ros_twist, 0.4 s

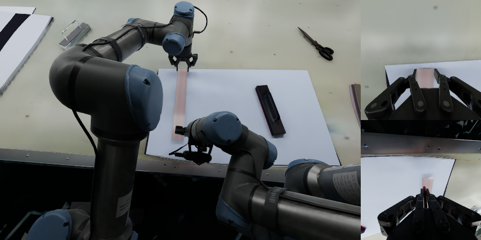R 325 -24 102, 31 23 -92, 4 97 25, 10. L 712 -3 30, 0 1 -100, -5 -100 -1, 51. Camera 74 2 748, 43 0 -90, 1 -100 0

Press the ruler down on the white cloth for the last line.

right_twist: {linear: {x: 0.000, y: 0.000, z: 0.000}, angular: {x: 0.00, y: 0.00, z: 0.00}}
right_gripper: {position: 0.000}
left_twist: {linear: {x: 0.051, y: 0.257, z: -0.006}, angular: {x: 0.00, y: 0.00, z: 0.00}}
left_gripper: {position: 0.041}
